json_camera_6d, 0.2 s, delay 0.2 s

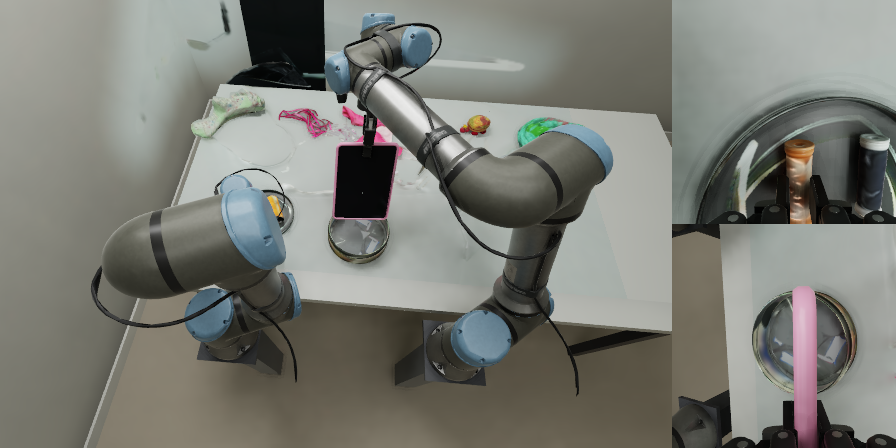R 85 -197 957, -5 84 54, 7 -54 84, 13. L -260 -7 1149, -7 25 97, -26 -94 22, 16. Camera 1036, 1 -47 -88
{"right": {"position": [0.085, -0.197, 0.957], "rotation": [-0.996, -0.082, 0.031, 0.070, -0.539, 0.839], "gripper": 0.013}, "left": {"position": [-0.260, -0.007, 1.149], "rotation": [-0.962, 0.237, -0.135, -0.262, -0.940, 0.220], "gripper": 0.016}}

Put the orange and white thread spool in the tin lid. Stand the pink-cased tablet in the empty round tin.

{"right": {"position": [0.084, -0.196, 0.960], "rotation": [-0.996, -0.084, 0.031, 0.072, -0.537, 0.841], "gripper": 0.000}, "left": {"position": [-0.260, -0.007, 1.149], "rotation": [-0.962, 0.237, -0.135, -0.262, -0.940, 0.220], "gripper": 0.030}}
